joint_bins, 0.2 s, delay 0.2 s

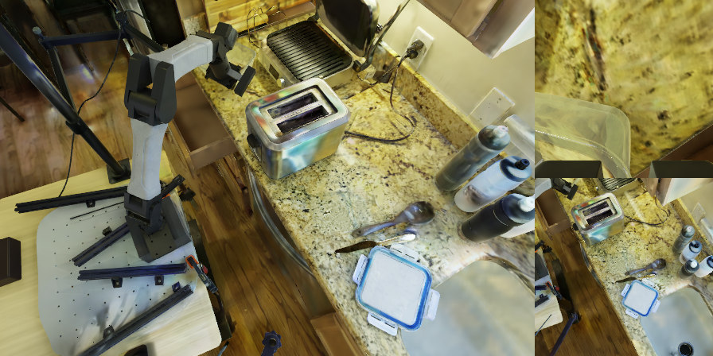R joints 38 129 108 -47 -7 98, 380 375 80, 22 32 -92, -82 -45 -36, 6. Camera 156 -398 826, 22 40 -89, 88 -48 0

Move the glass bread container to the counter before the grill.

128 129 125 133 128 128 0
